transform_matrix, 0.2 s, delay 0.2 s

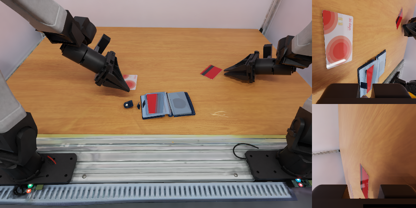R 362 -260 23, 53 76 -37, -24 -29 -93, 12. L 231 102 55, 1 -78 -62, 4 -62 78, 0. Camera -196 31 425, 70 -3 -71, -3 -100 2
right matrix: 0.812 -0.242 0.531 0.362 -0.583 -0.285 0.761 -0.260 -0.033 -0.927 -0.373 0.023; gripper: 0.012
left matrix: 0.999 0.037 0.013 0.231 0.033 -0.619 -0.785 0.102 -0.021 0.784 -0.620 0.055; gripper: 0.000

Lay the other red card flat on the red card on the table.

right matrix: 0.877 -0.252 0.408 0.343 -0.479 -0.407 0.778 -0.249 -0.030 -0.878 -0.478 0.051; gripper: 0.025
